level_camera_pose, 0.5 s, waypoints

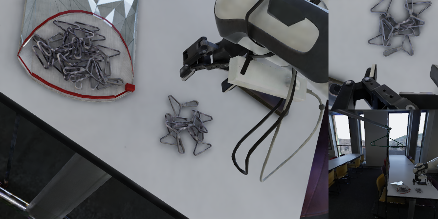R 416 625 483, -1 100 0, -100 -1 -3, 84. Camera 696, 41 76 50, 88 -47 0
R604656371499600500400499497084

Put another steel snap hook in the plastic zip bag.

R604673371499600500400499497084
